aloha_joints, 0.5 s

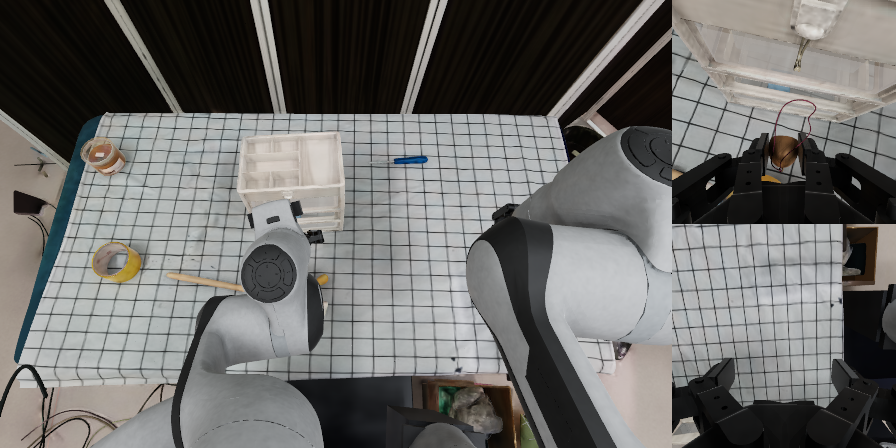R joints 0 -40 0 -153 1 112 45, 333 -247 317, -1 1 -100, -100 0 1, 85. L joints 41 -27 -82 -162 -60 173 -52, 403 102 154, 45 5 -89, 33 -94 11, 26. Camera 156 -3 885, 37 2 -93, 9 -100 1
[0.710, -0.472, -1.438, -2.834, -1.047, 3.022, -0.907, 0.31, -0.001, -0.699, -0.004, -2.662, 0.012, 1.958, 0.780, 1.00]

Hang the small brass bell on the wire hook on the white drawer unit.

[0.762, -0.448, -1.457, -2.815, -1.035, 3.040, -0.886, 0.00, -0.001, -0.699, -0.004, -2.662, 0.012, 1.958, 0.780, 1.00]
